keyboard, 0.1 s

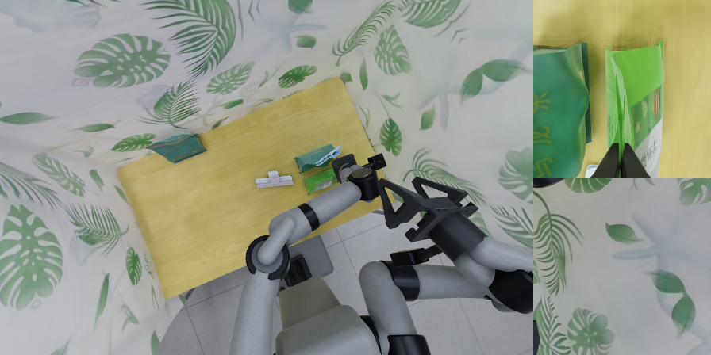R 238 423 13, -34 63 70, -91 -42 -6, 89. L 263 817 68, 15 98 10, 36 5 -93, 2. Camera 1031, 1 100 6, 100 -1 0

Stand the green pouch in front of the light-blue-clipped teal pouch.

L> a1 f2 w1 x2
